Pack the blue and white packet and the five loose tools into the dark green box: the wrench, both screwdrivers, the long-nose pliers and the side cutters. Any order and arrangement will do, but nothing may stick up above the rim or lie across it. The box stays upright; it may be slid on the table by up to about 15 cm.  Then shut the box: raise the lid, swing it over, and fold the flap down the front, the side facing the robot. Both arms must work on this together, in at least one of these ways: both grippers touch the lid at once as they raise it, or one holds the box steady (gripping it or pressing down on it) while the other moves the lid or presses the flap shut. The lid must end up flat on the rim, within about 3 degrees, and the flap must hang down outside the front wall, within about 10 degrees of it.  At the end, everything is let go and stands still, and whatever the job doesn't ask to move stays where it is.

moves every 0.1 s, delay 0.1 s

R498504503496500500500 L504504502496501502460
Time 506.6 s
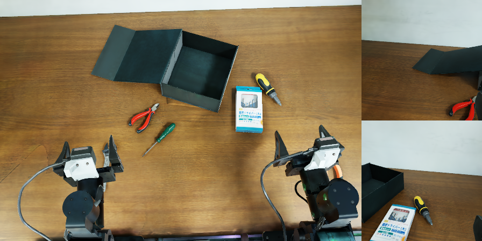C569 R568681316486509599599500514103 L442686310486513598599497515103

R496509507492500500500 L509507504492503503460
R492515512485501500500 L515511506487505506468
R491513516483503500500 L517506507486505508486
R492507519483505501500 L519499509487506510493
R494503521483507501500 L518495511488507510500
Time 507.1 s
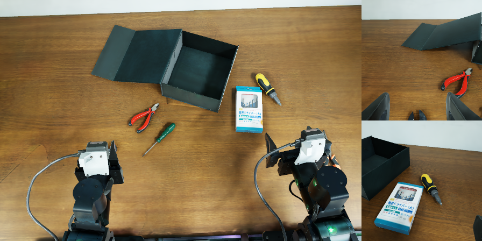C569 R564692319483531594598501517103 L449696311494534594600503506050

R494504522483508502500 L518496512488508510500
R493504523484508502500 L520495514489510509500
R493507523483508502500 L522497514489512508500
R492508523482507502500 L523498515488513507500
R490507524483507502500 L526500515488515506500
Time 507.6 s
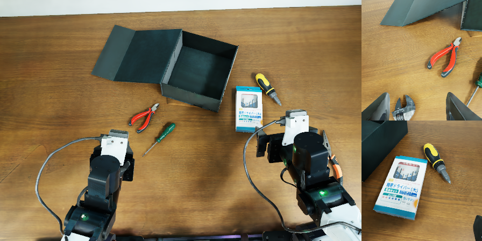C569 R560700325489559580599504511103 L456702314499556583599514491050

R488507525483507501500 L530500516488518504500
R487508525483507501500 L531501515489519503500
R487507527484508501500 L533501515489521502500
R487508527484508500500 L534501516489522501500
R486510527484508500500 L535502516489523500500
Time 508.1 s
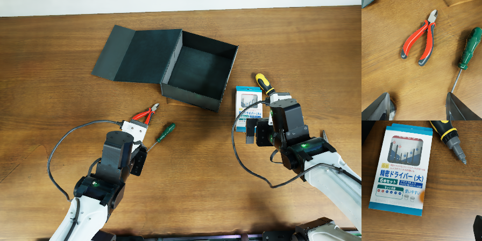C569 R556709332495583556600503504103 L464710317509576564594516468050

R486510526485507500500 L535502516491523498500
R487508524488507500500 L533501515492522497500
R488504520492505500500 L528498513495518497500
R489501517495504501500 L525496513497516496500
R491499514497503501500 L522495512498514496500
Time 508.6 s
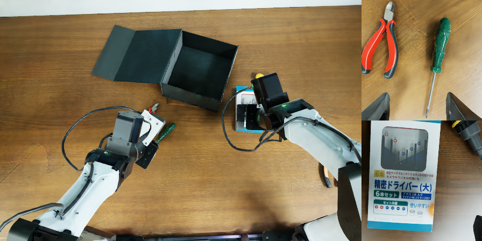C569 R553716338501594535600500496103 L473716320521586546584508446050

R492499512498502501500 L520495512498513496500
R492499510 L518494511499512497500
R492499509499502501500 L516493512500510497500
R492498508 L515493512500510497500
R492497509 L515494511500509496500
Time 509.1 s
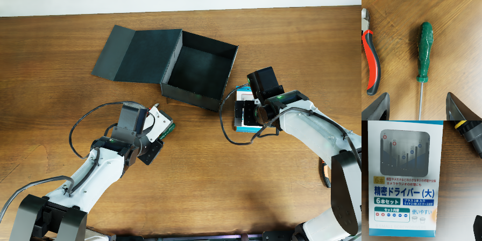C569 R552717339503595531600499494103 L477718321527589537577503437050

R493497508 L515494511500509496500
R494497507 L512492510501507496500
R494497507 L510490510502505497500
R494497507 L508489510503504497500
R495498505 L508490510503503497500
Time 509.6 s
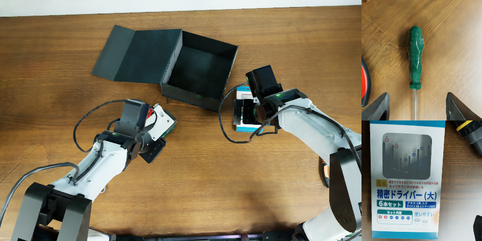C569 R552716340503595531600499494103 L480719322531589532573500432050

R497499503 L507490510503502497500
R498500501 L507490510503502498500
L505492508503502498500
L503495505
L502498502
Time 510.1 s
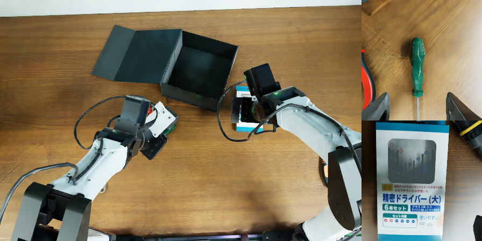C569 R551716341502595531600500493103 L481717324533588534572500431050

L502499502
hold
hold
hold
hold
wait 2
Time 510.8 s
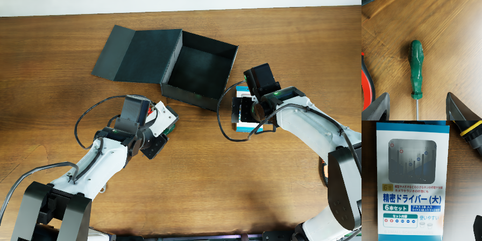C569 R550716341502595531600500493103 L481717324534588534571500430050

hold
L504505505500499500494
L509511511500498500494
L512521513
L511528512498497501500
L505527507498497502500
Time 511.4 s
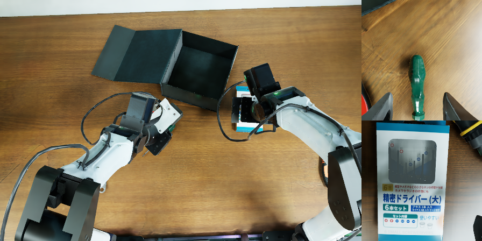C569 R550716341502595531600500493103 L484720328535587535571500429044

L500523503498497502500
L498513500499497502500
L497508497499497502500
L496505496499497502500
L496505495498497502500
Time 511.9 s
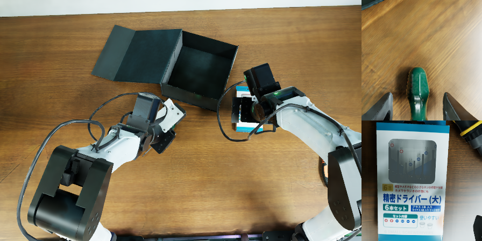C569 R550716341502595531600500493103 L487727331535587535571500430044

L496506495498498502500
L496506495498498502500
L496505495498498502500
L497505495
L497505495498499501460
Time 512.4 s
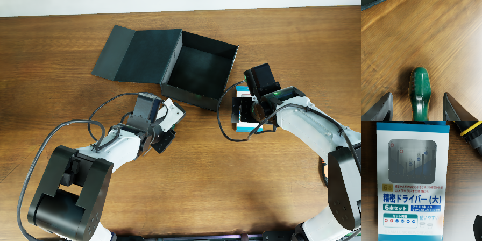C569 R550716341502595531600500493103 L486727331534587536572500431044

L498505494498500501460
L498504495498500501479
L499504495498500501482
L499503496499500500482
L499503496499500500482
L499492496
L499480497
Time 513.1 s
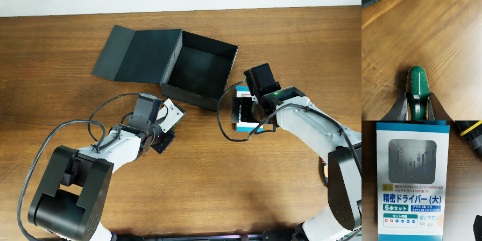C569 R550716341502595531600500493103 L486727331533587536573501432018

L501459502
L506440514504500499490
L512425529509500497490
L514435535513500495490
L513436532512500495490
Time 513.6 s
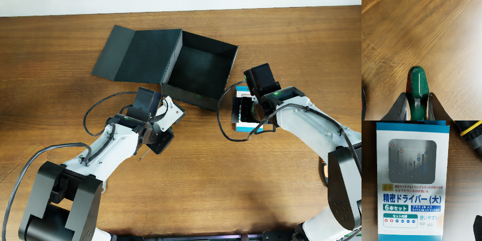C569 R550716341502595531600500493103 L485717327530592527573496432018

L510446523508500497490
L511445525509500496490
L510454524511500496490
L507464519510500496490
L506471515509500497490
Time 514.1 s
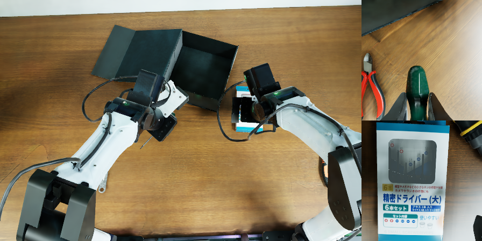C569 R550716341502595531600500493103 L487707331530591528573497432018

L506471515509500497490
L506471516509500496490
L506471516509500496490
L505476513508500497490
L503485508505500498490
L501494504
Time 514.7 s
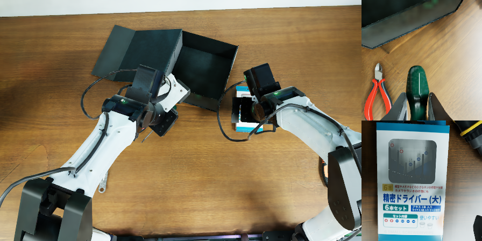C569 R550716341502595531600500493103 L488701334532589534573500432018

L501498502
L501499502
L501499502
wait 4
R499503509 L508499510499498498490
R498506518 L517499520498496496490
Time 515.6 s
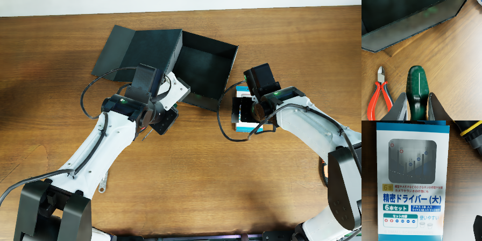C569 R550716341502595531600500493103 L488699335533588535573500432018

R498513518 L525501528496494494490
R500518514501501501500 L528509528493493493490
R501521511 L529511528492492493490
R502515506 L521510517493494494490
R504513501 L521509518493494494490
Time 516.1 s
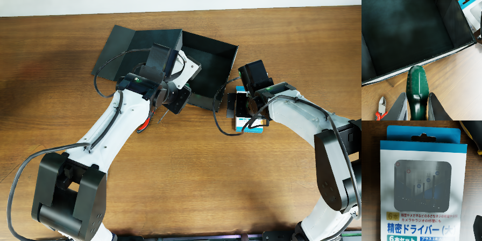C569 R548722347502595532600501493103 L498696348536585538578495438018

R504511501 L524509522493493493490
R504514500 L529510527492493493490
R505514497 L521514515492495495490
R506511495 L521514515492494495490
R506508494 L523513519491494494490
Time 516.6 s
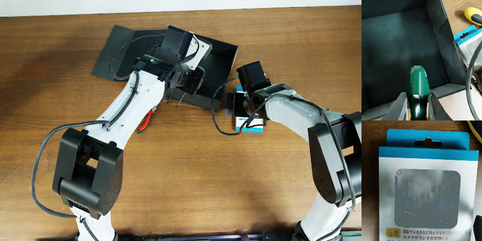C569 R547725349501594533600501493103 L506694359540583540582487445018

R506508494 L529512526491493493490
R506508494 L521516516491495495490
R506507494 L521517515491495495490
R505504496 L524516519490494494490
R504502499 L529516526491493493490
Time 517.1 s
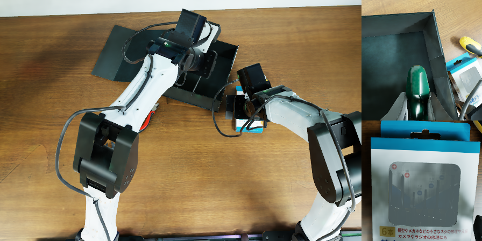C569 R548727347501595532600501493103 L515693370543581540585478452018

L522519516491495495490
L517533511491496496490
L516543510491496497490
L515546510491497498490
R500500500500500500460 L511554504491499499490
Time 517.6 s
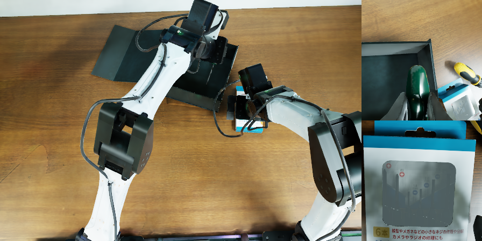C569 R549727347502595532600501493103 L523697380546579540587470460018

R500500500500500500460 L506556499493500500490
R500500500500500500460 L503551496494501501490
R499500499500500500460 L499562490491501503490
R499500499500500500460 L498573489490501503490
R499500499500500500460 L497569487490501504490
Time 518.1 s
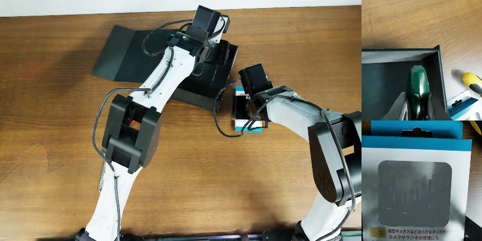C569 R549727348502595532600501493077 L526707384548577542586468461018

L496564487490501504490
L497556490492501503490
R500489499 L497546491493501502490
R500477500 L495542487492501503490
R499462501 L495537486492501503490
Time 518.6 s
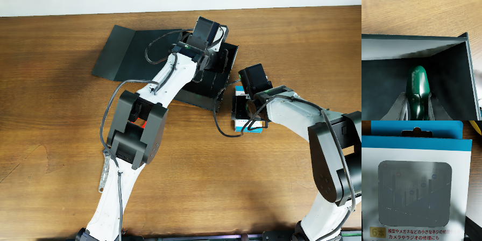C569 R549727347502595531600500493077 L526718384547578540586468461018

R497448506 L495534487492501503490
R495443514507500502490 L496533488492501503490
R493435521510500503490 L496533488493501503515
R494432519510501503490 L496529489493501502515
R495440517509501503490 L497519492495501501513
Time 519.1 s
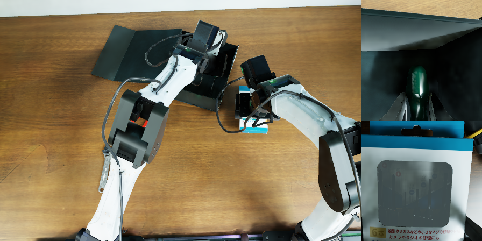C569 R550716344504597524600497493077 L526723382546581537587468462026

R495445516509501503490 L498506496
R495450514509501503490 L499499498
R496459512508500503490 L499486498
R496465512509501503490 L499473499
R496470511508500502490 L500457501501500499500
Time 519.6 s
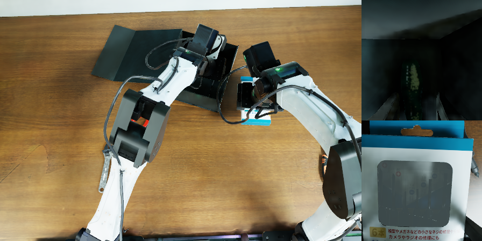C569 R550706346504597525600498493077 L525726381545582534587467463032

R497472509507500502490 L502443506505500498500
R497472510508501502490 L504429511508500497500
R497472510508501502490 L503416513510499496500
R497476509507501502490 L503424514511499495500
R499485506504501501490 L501423512512499495500
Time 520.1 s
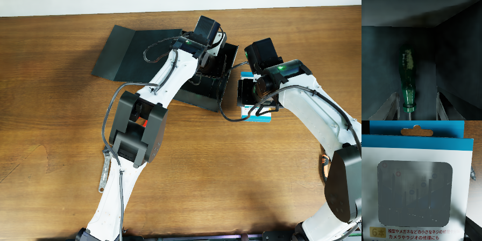C569 R549702347502596529600500493077 L524718378543586528588467465032

R501495502 L499424508510499496500
R502501499 L489433497509498498500
R501502499 L480440489511497498500
L470451479509496500500
L464465477507494503517
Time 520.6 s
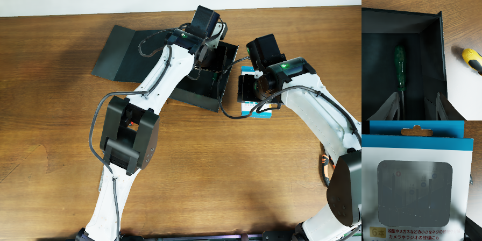C569 R549699348502595531600501493077 L523706375544584531587467464032

L460476479506493504517
L458481480506493505508
L467480489507494504500
L468477490508494504500
L466478487508494504500
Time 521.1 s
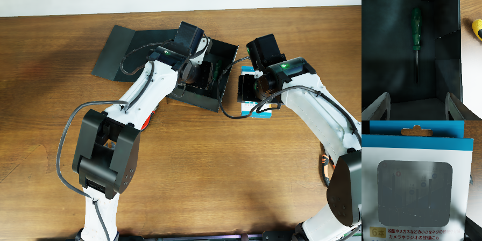C569 R549699348502595531600501492077 L511703362540586532590470468049

L460480480507494505500
L468479490508495504500
L468480490508495504500
L466483486508495504500
L460485479507494505500
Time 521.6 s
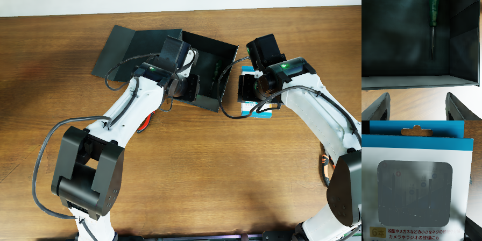C569 R549699348502595531600500492077 L501703352535587534592474472049

L469482490508496504500
L470482490508496505500
L467486486508496505500
L461488479507495506500
L469485489508495505500
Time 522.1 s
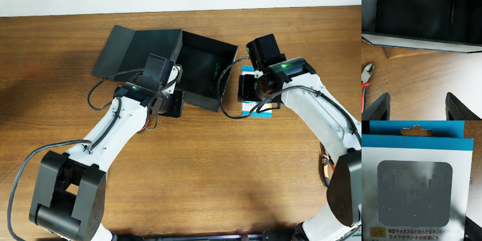C569 R549699348502595531600500492077 L490704341530589535595478476049

L469485489508495505500
L466488485507495505500
L460490479507495506500
L470488488507496505500
L470489486507496506500
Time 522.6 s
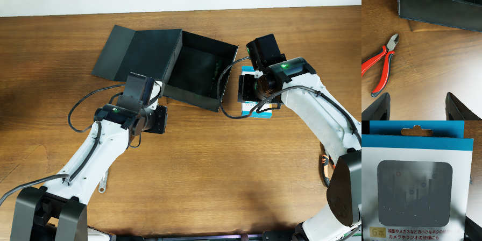C569 R549699348502595531600500492077 L480704332524589539596482480049

L467492482506496506500
L460493476506495507500
L469492485506496506500
L470495484505497507500
L467498480504496507500
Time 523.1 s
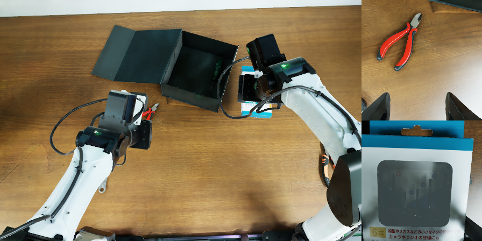C569 R549699348502595531600500492077 L470704323520589542598486484049

L461500474504495508500
L470496484505497506500
L471501484505497507500
L469506481504497507500
L465510475504496507500
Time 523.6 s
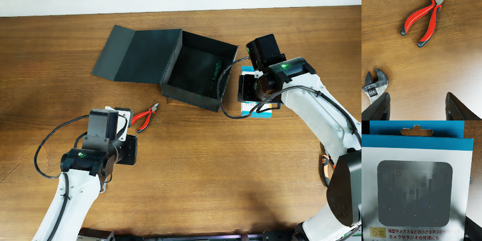C569 R549699348502595531600500492077 L460706313514589543599490488049

L474504484504498506500
L478507486504499506500
L479509487503499506500
L479510487504499505500
L481506492505499505500
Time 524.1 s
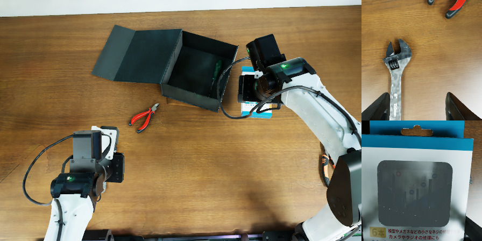C569 R549699348502595531600500492077 L451713304507590544600495493049

L485504494505500504500
L490501497504501503500
L492500499504501502500
L492499500504500502500
L492500499504500502500
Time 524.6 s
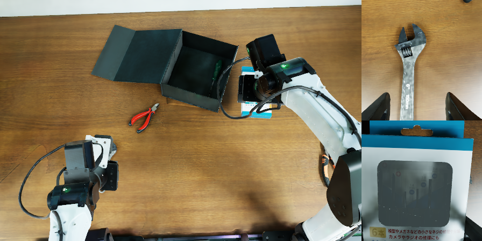C569 R549699348502595531600500492077 L447716301505589545600498494049

L492499499504500502500
L492499499504500502500
L492499499504500503500
L494498501504500502500
L495496502504500502500
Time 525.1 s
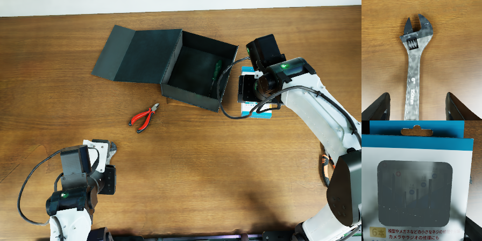C569 R549699348502595531600500492077 L445718299504589545600498495049

L496495504504500502500
L496495504504500502500
L496495503504500502500
L496495503503500502500
L497496503503500501500
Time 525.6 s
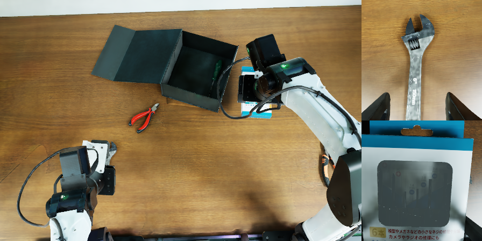C569 R549699348502595531600500492077 L444718299503589546600499495049

L498498502
L499498501
hold
hold
hold
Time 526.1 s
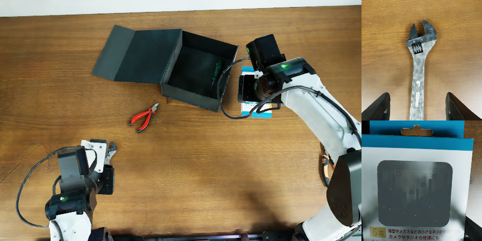C569 R549699348502595531600500492077 L444717300502588548600500495049

hold
R489499508501501501490 L500507505499502500491
R478498516502503503490 L500513511499503500492
R467495524503505504490 L500519511499504500500
R459487530506506506490 L501524506497504500500
R458483533507508506490 L502523505498503500500
R471484524506507505490 L502516503
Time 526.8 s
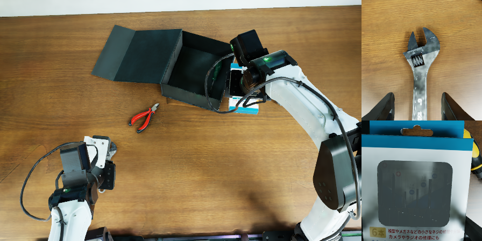C569 R540701353501595530599502489077 L443723304504587549600501491041

R471486524506507505490 L502513500
R468486526506507505490 L502511500
R460485531507507506490 L502512500
R469487523505506505490 L502510499
R470487522505507505490 L502506499
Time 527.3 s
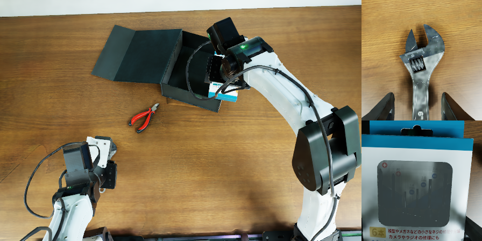C569 R528700362499594534598508483077 L443728305504587549600501491041

R467485526505507505490 L502503499
R460485531507507506490 L502502499
R468487522506506505490 L502502499
R472498519504506504490 L502502499
R473507520503506504490 L502502499
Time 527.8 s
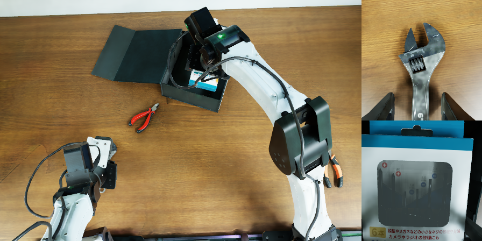C569 R516700370497593536597512477077 L443728305504587549600501491041

R474511521503506503490 L501502498
R481522512500504501490 L501502498
R488527507500503500490 L501502498
R492521506 L501502498
R494524506501502500490 L501502498
